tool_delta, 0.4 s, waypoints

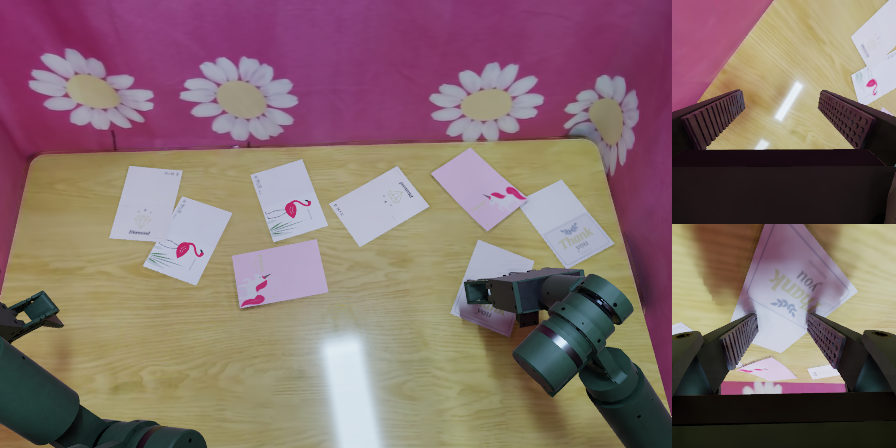R 246 914 368, -8 91 42, -98 0 -18, 60. L -415 830 245, -2 97 26, 74 -16 66, 85. Camera 929, 0 89 46, 100 0 0

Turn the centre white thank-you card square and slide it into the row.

R505501499489511472501
